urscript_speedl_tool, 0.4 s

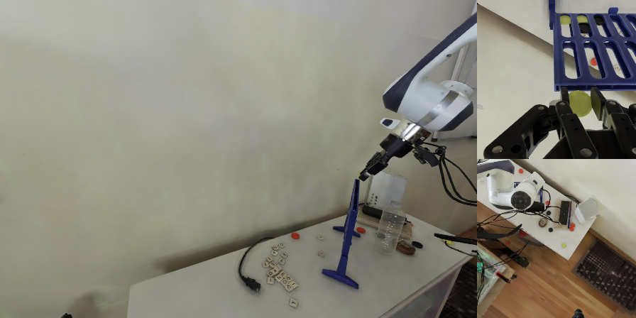R 457 265 645, -43 86 26, -53 -1 -85, 31. Camera 539, 0 30 95, 100 -1 0

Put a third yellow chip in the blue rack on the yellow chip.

speedl(in_tool([0.000, -0.001, -0.001, 0.00, 0.00, 0.00]), a=5)
rq_move(255)
